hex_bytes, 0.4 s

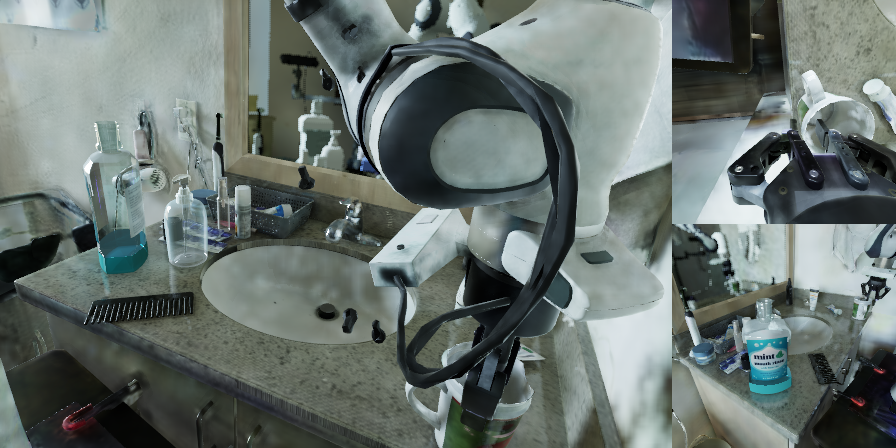R 168 300 286, 3 100 5, 50 -6 87, 32. Camera 397, 3 39 92, 100 -9 0

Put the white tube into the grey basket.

87A9834797FA7587DE94A
